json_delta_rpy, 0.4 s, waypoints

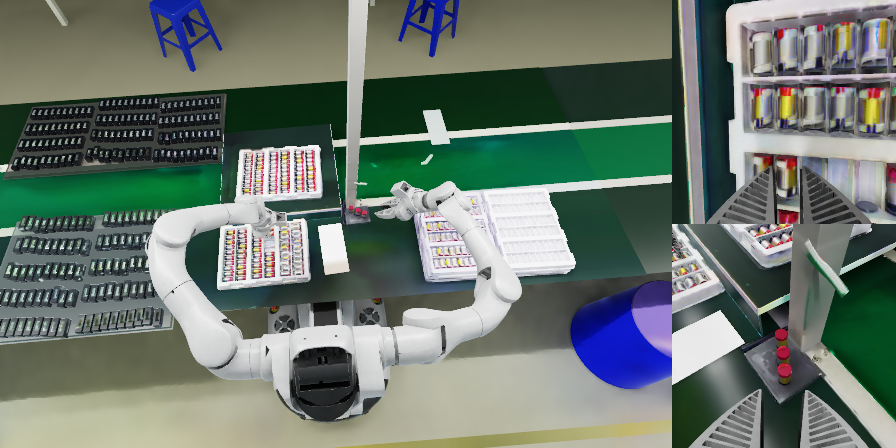R 590 -244 114, 37 54 -76, 82 -57 0, 32. L 577 203 29, 25 0 -97, -97 -1 -25, 21. Camera -183 -22 1393, 49 -3 -87, -8 -100 -1

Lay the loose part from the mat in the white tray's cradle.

{"right": {"rotation": {"roll": 0.1, "pitch": 0.1, "yaw": 0.3}}, "left": {"position": {"x": -3.1, "y": -0.4, "z": 5.3}, "rotation": {"roll": 0.2, "pitch": 0.1, "yaw": -0.4}, "grip": 0.18}}
